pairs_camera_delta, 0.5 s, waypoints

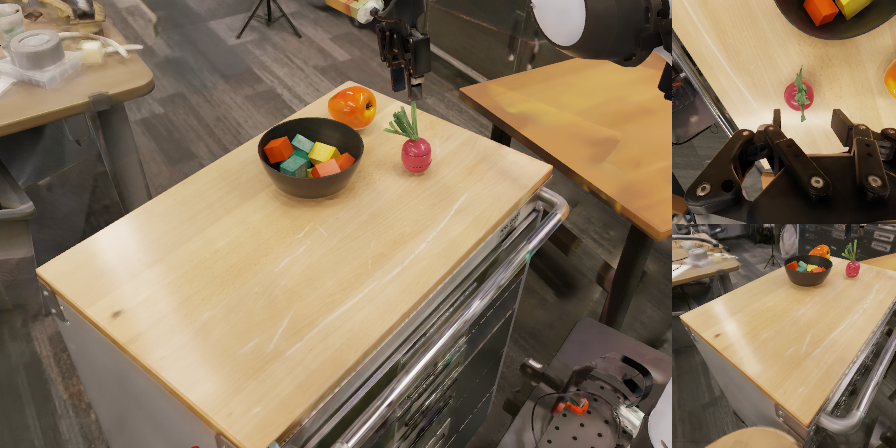R 112 -210 1061, 13 87 47, -36 -40 84, 57. Camera 686, 0 -75 -66

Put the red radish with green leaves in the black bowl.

position x=+8 y=+62 z=+35 rotation rx=+0.2 ry=-0.5 rz=+0.2
